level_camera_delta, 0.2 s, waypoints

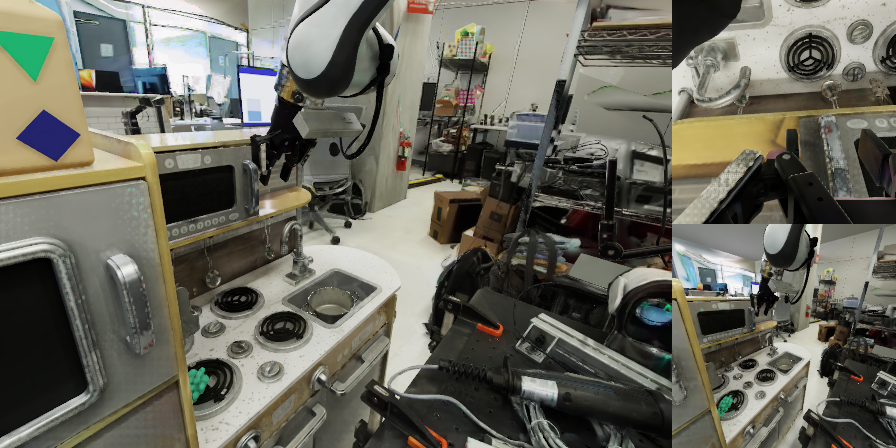R -115 159 647, -30 92 26, -67 0 -75, 45. Camera 511, 2 36 93, 100 -5 0

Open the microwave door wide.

R499500501500500500501
